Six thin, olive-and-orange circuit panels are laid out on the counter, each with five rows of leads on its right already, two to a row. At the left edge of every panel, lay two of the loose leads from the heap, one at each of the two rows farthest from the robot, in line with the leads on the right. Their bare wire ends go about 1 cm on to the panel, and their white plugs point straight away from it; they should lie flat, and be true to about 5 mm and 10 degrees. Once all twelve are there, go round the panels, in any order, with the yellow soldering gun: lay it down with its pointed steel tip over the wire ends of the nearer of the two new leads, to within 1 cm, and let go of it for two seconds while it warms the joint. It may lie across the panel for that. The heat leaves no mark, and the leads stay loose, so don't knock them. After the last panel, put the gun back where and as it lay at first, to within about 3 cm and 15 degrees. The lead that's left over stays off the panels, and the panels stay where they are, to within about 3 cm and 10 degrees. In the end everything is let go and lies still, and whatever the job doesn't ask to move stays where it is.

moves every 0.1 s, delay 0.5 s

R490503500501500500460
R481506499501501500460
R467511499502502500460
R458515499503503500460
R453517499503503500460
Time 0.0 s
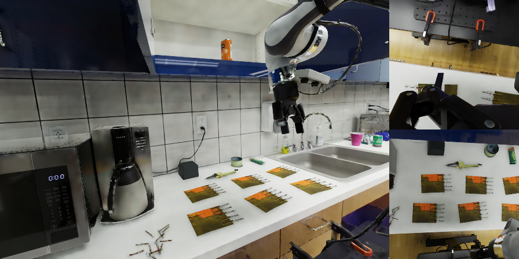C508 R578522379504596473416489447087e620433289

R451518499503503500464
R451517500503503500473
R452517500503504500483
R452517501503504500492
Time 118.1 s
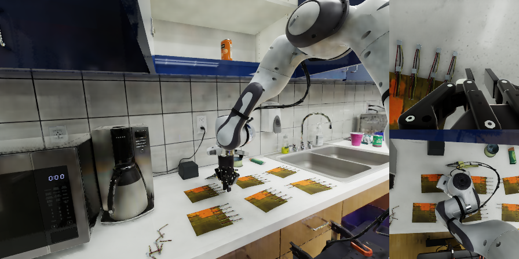C508 R530594428501600497563497422021e585450364

R461494474503497501500
R460495475503497501500
R459495476503498501500
R457495477502498502500
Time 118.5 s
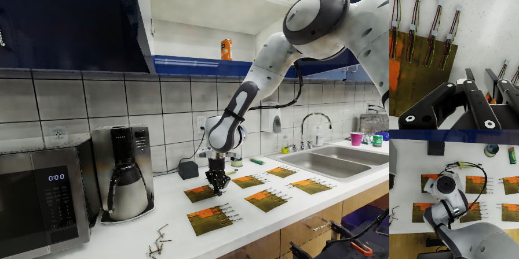C508 R518594420501600497565497424021e581450362

R456496478502498502500
R456497478501498501500
R456499478501498501500
R456501478501497500500
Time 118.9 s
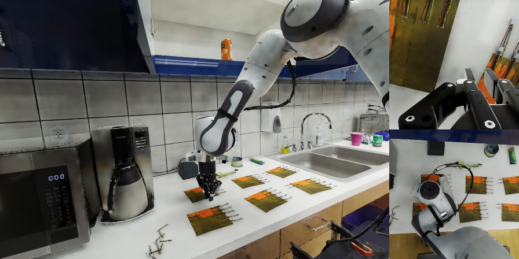C508 R507593410501600498567498426021e576450359

R455501477
R455501477
R455501477500498500500
R455501478500497500500
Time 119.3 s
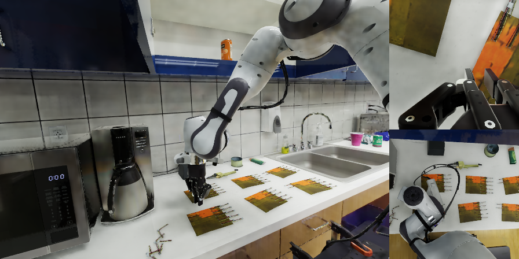C508 R497592403500600499568499427021e572450357

R455501479
R467501487
R469501488
R472501490501499500500
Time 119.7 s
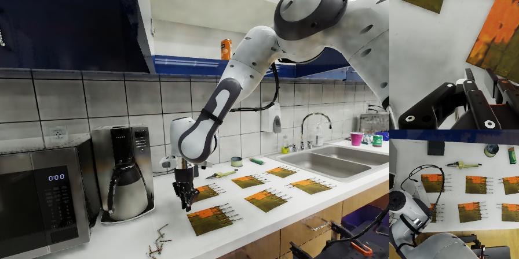C508 R484592393500600499570500429021e566452355

R472501490
R473501490501498500500
R477500491
R480500493
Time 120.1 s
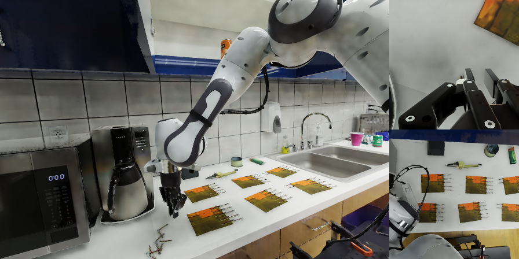C508 R473592385500600499572499430021e560455353

R483500495
R485500497
R485500497
R486500497
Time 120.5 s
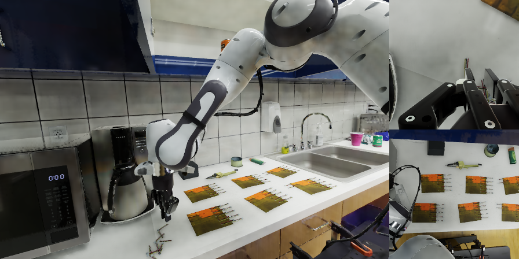C508 R467592381500600499573500431021e557457352

R485500496
R488500497
R490499498
R492499500
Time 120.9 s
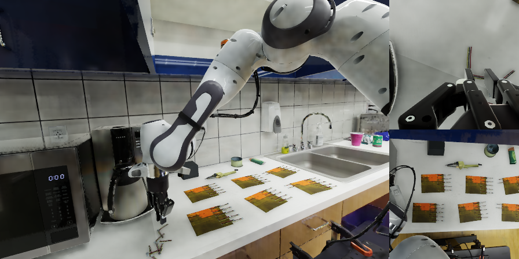C508 R464592379500600500573500432021e556458352

R493499501
R494499501
R494499501
R495500500
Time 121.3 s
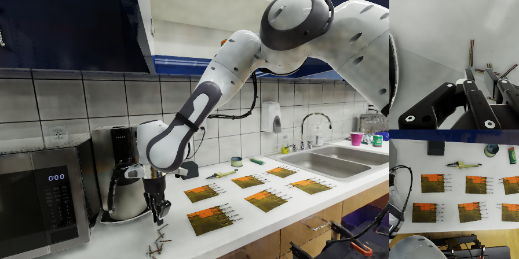C508 R461592378500600499573500432021e554459351

R496500500
hold
hold
hold
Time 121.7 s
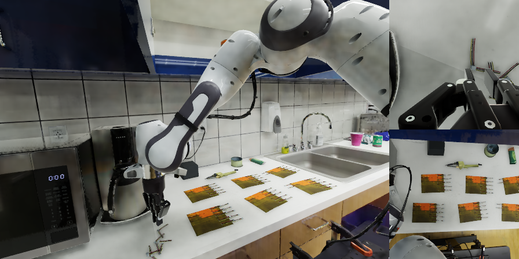C508 R461592378500600500573500432021e554460351

hold
hold
R505506504500499500500
R509512508
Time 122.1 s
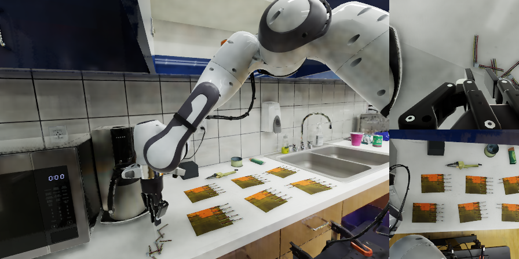C508 R459592378500600500573500432021e553460352

R511517510
R511519510499498501500
R508518508
R504515506500497502500
R501512503500497503500
R498510502501497503500
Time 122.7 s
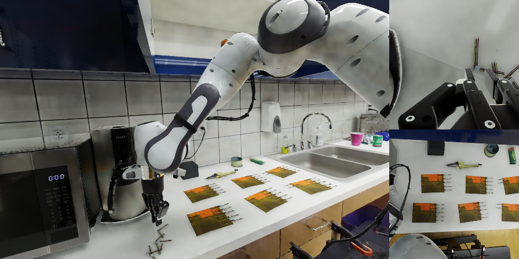C508 R460594379501600500573500432021e553461353

R497508502501497503500
R497508503501497503500
R497506503501497503500
R497504504501498503500
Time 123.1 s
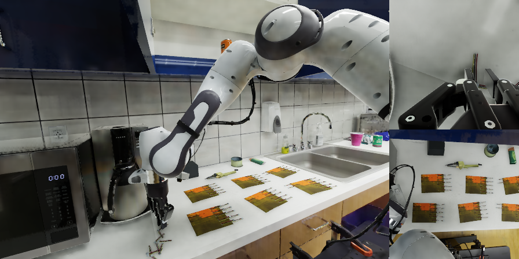C508 R464599381503600499573497431021e553463355

R497504504501498503500
R497504504501498503500
R497504504501498503500
R497504504501498503500
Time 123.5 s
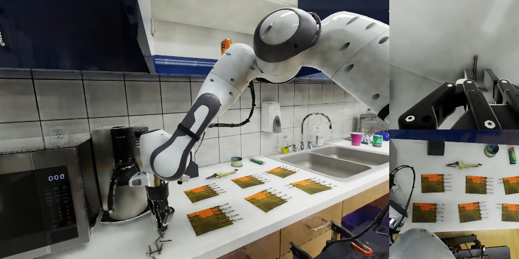C508 R464600380503600499573497432021e553464355

R498504502501498502480
R499504501501498502480
R500504500501498501482
R502504498500499500492
R503504497500499500495
R503504497500500500495
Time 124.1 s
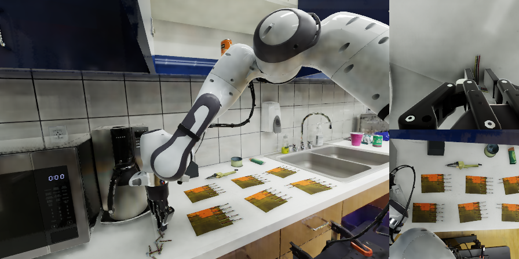C508 R463601381501600499574498432019e553464356

R503504497500500500495
R503504497
R503504497
R503504497
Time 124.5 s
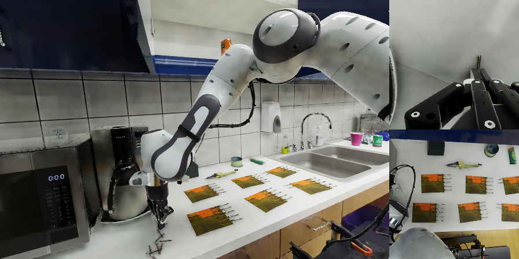C508 R462601382500600500575500433005e553464355

R503504497
R503500497
R503495497
R503489497
R503483497
R503475497
R503467497
R504469495
R507475493
R510482492498500498495
R511487492497501497495
R511489492497501497495
R510489492497501497495
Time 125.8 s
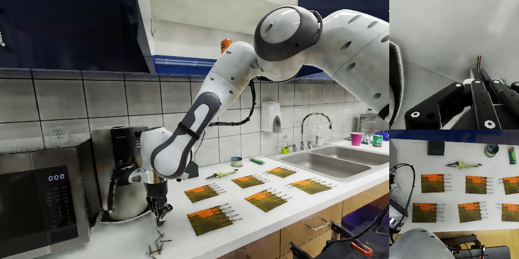C508 R461597383498600501575502434005e553463355

R508489494
R506491496
R504495498
R502499500
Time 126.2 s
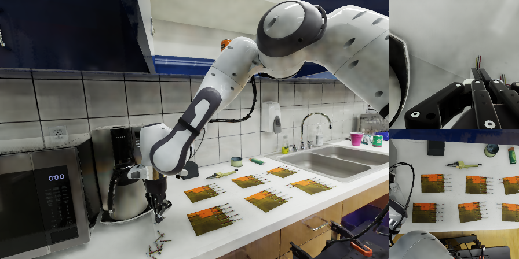C508 R461595383498600501575503434005e554461354

hold
R499502500
R498502500
R498502500
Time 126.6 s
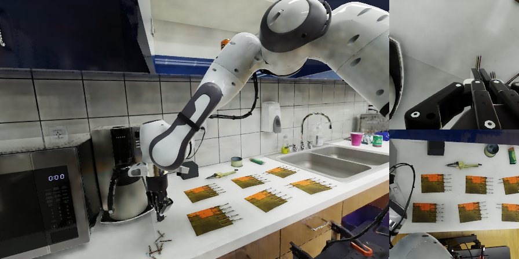C508 R463592381500600500575500433005e555460353

R497502501
R497502501
R497502501
R497501501
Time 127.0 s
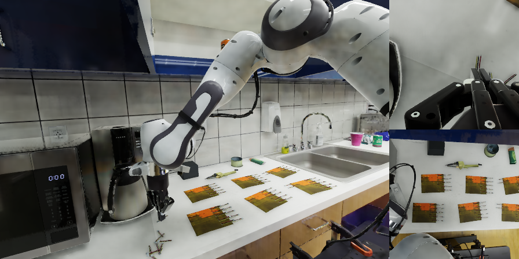C508 R464592381501600499575499433005e556459353

R497502501
R502501509500501501495
R507501518500503501495
R514501530500505501495
R519501539501507501495
R521501544501508500495
R521501545501508501495
R517500545501508501495
R514500546501508501495
R509500547501509501495
R506501548501509500495
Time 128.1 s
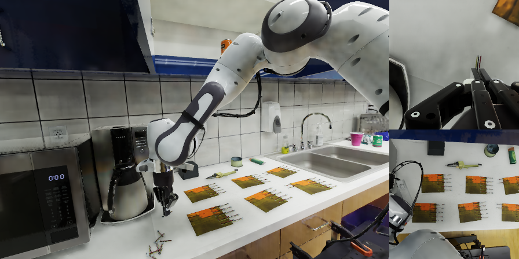C508 R468592389501600499571499429005e558459356

R503503549500508500495
R500503550500508500495
R497504551500508500495
R495504552500508499495
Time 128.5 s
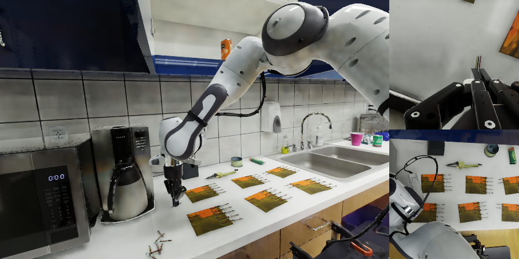C508 R475592403500600499564499424005e561459359

R494507549500508499495
R493509545500507499495
R493510538500506499495
R493513531500505499495
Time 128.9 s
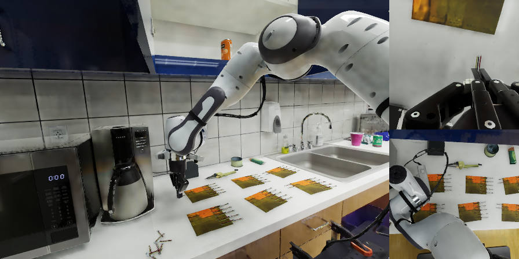C508 R477591416499600500557500418005e562463363

R494514524500504499495
R494513519500504499495
R495512516500503499495
R496510514
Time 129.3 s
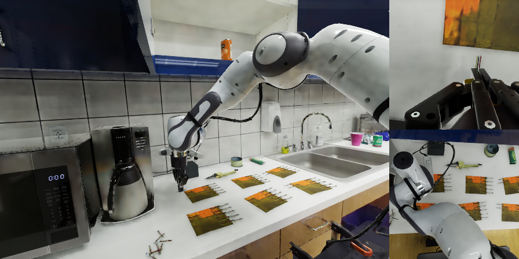C508 R476592430499600500551500414005e561469368

R497509511
R497510508
R498510506501502499495
R498510506
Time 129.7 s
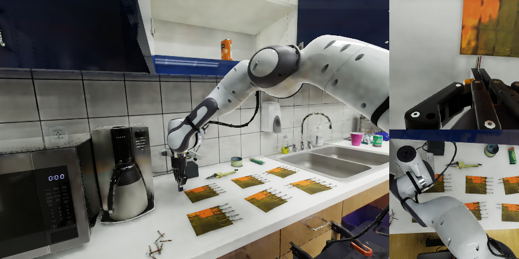C508 R475595436499600499547500412005e559475370

R498507506
R498504506
R498502505
R498501505
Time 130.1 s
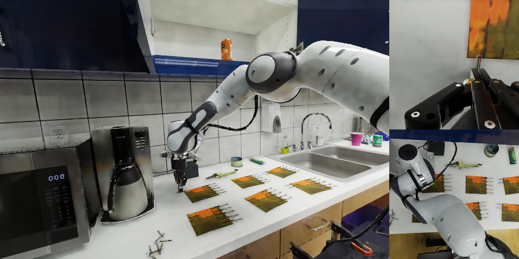C508 R475598437499600499546499411005e558478372

R498501505
R498501505
R498502504
R498502502
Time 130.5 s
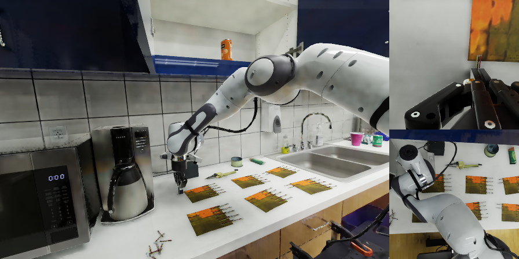C508 R475600438499600498546499411005e558480372

R498501501
R499501500
hold
hold
hold
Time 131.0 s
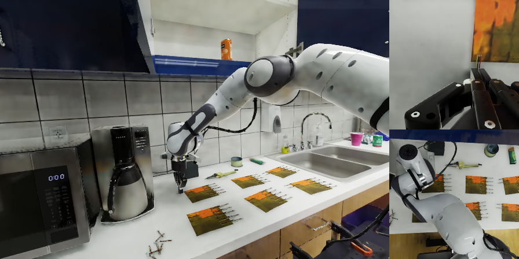C508 R475600439500600499546500411005e557480372

hold
hold
hold
hold
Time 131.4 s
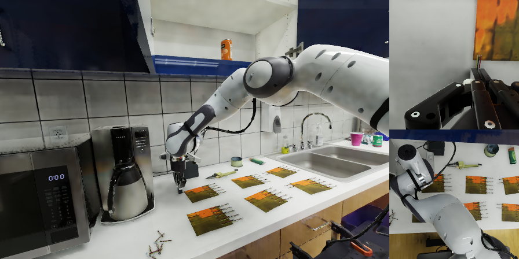C508 R474600439500600500545500411005e557481372

hold
R502500500
R502500501
R502500501
R502500501
R502500501
hold
R501499501500500500515
R501499500500500500515
R501499500500500500515
R500499500500499500506
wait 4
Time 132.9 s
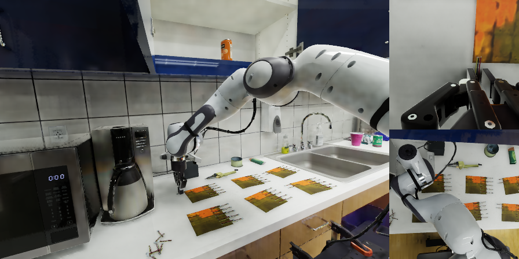C508 R475600439500600500545500410017e557481372

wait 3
R499491497500501500500
R499482496
R501477484500504500500
R503474472500507500500
R506479458500509500500
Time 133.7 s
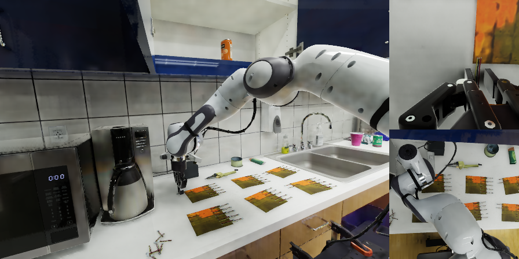C508 R475600439500600500545500411020e557481372

R508484450500510500500
R509490446500511500500
R510493447501511501500
R510495448501511501500
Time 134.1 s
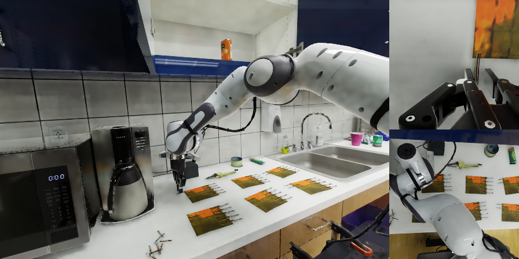C508 R474597438500600500545500410020e557479371

R510496449502511502500
R509495450502511502500
R508495450502512502500
R506494451502512502500
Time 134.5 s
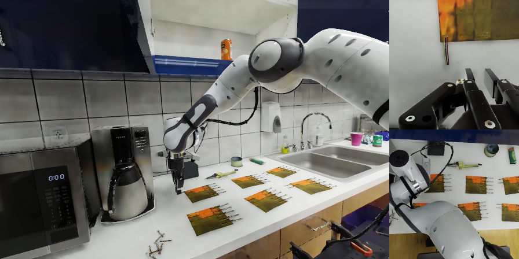C508 R474593426501600499538498408020e558471366

R504494452502512502500
R501494453502512502500
R499495455502512502500
R497495456502512502500
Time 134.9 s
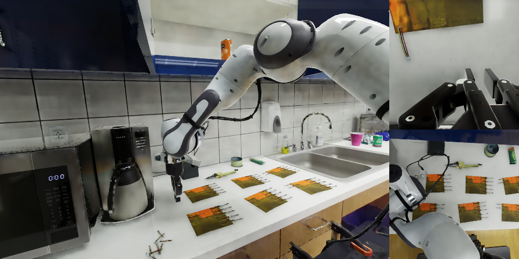C508 R474594411502600498531498405020e558464361

R495495458502511502500
R493495459502511502500
R492495462502511502500
R495496473502510502500
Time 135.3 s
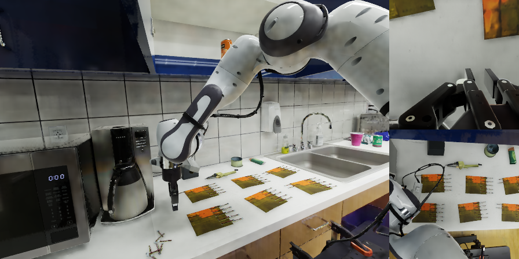C508 R473593396502600498522498403020e557459355

R496496478502509502500
R497497482502509503500
R497497483502508503500
R498497485502507503500
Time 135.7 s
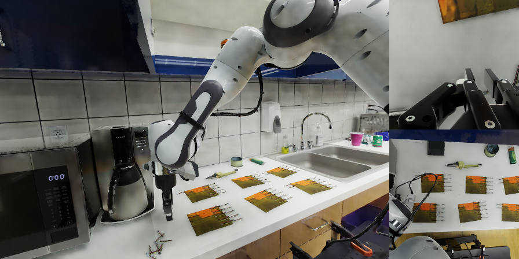C508 R470593383502600498514498401020e556457350

R500496490502506502500
R500496492502506502500
R500496493501506502500
R501496493501505502500
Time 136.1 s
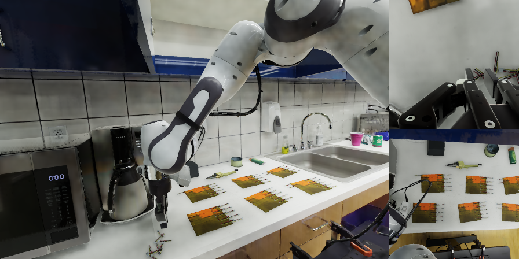C508 R467593374502600499509498400020e554456346

R500496492501505502500
R500496492501505502500
R500496492501505502500
R501496495502505502500
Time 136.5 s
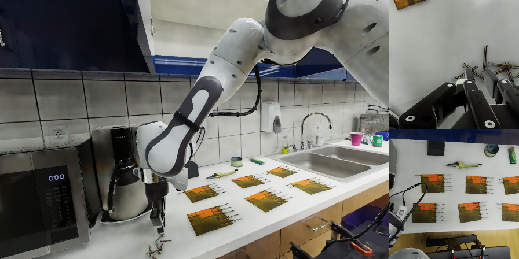C508 R465593370502600499506499400020e553456344

R502497497502505502500
R503497500502504502500
R504497501501504502500
R504496502501503502500
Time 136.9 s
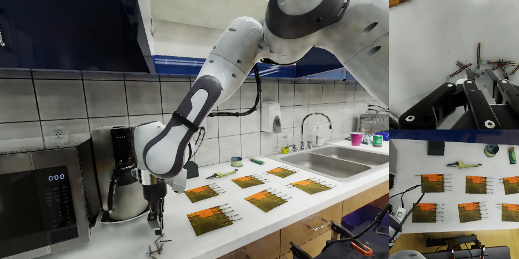C508 R464593368502600499504499400020e553456343

R504496502501503502500
R504497501501503502500
R503497499
R502498498
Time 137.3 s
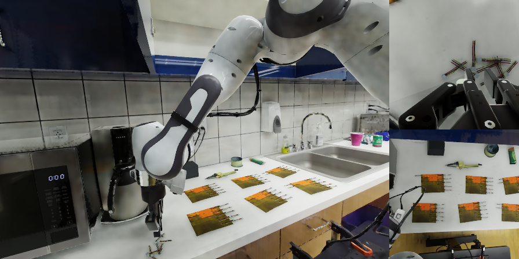C508 R464593366502600499503499400020e552455343

hold
hold
hold
R499502501
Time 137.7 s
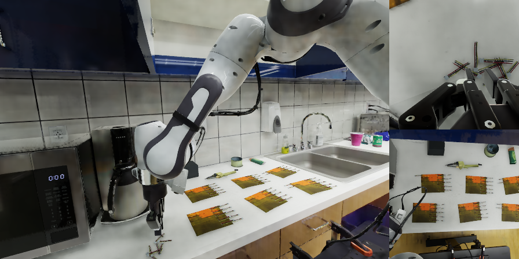C508 R464592367501600499501499400020e553455342

R499502501
R499502500
R499502500
R499502500
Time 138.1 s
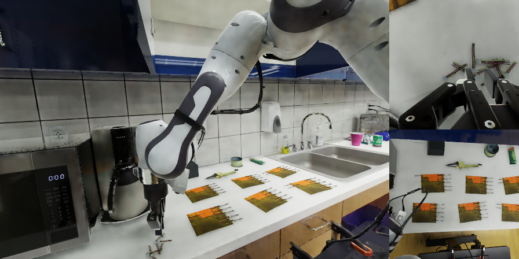C508 R465592367500600500500500400020e554454341

R499502500
R497502504500508500500
R495502508500516500500
R494502511500522500500
R491501513500525500500
R489501513500526500500
R489502513500527500500
R489503513500527499500
R489504513500527499500
R490504513499527499500
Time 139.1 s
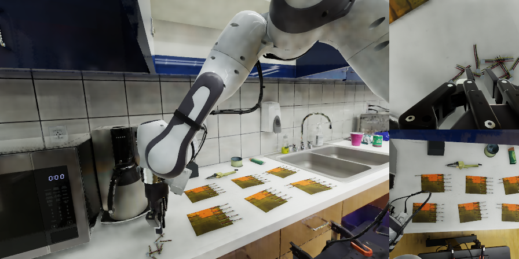C508 R465592369500600500484500401020e553454341

R490504513499527498500
R491504512499525498500
R492503511499523497500
R494503509499520497500
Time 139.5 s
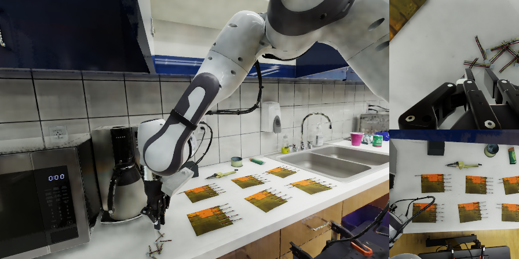C508 R463591372498600501458500409020e552454340

R494503508499519497500
R494503508498519497500
R495503507498518497500
R496503505498512497500
